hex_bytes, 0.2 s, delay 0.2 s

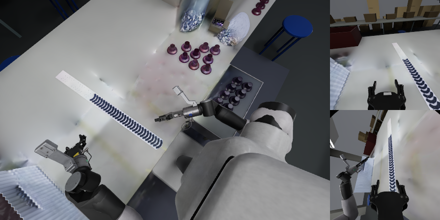R -28 691 165, -92 38 -14, 29 86 42, 61. L -437 649 33, -61 59 53, 68 4 73, 70. Camera 805, 0 96 29, 100 0 0

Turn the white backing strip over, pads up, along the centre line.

7F97FC803800800800002800800800800800800000
